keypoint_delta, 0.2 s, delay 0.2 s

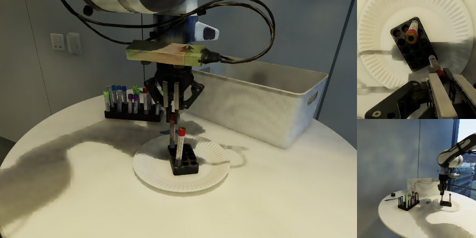R -6 240 504, -1 100 0, -96 -1 29, 15. Camera 346, 1 44 90, 100 -3 0

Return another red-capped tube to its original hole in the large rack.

R496461506485499501514500493
